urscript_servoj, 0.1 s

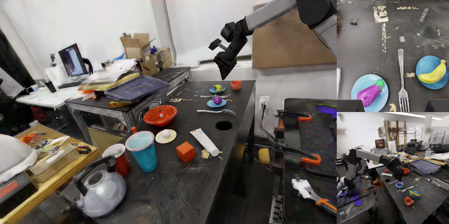R joints -34 126 107 -36 -18 -27, 460 -273 135, 62 -5 -78, -4 -100 3, 25. Camera 229 544 439, 55 -69 -47, -83 -51 -22
servoj([-0.5975, 2.2074, 1.8696, -0.6264, -0.3128, -0.4649])
rq_move(170)

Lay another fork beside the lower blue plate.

servoj([-0.5974, 2.2149, 1.8671, -0.6171, -0.3092, -0.4704])
rq_move(171)
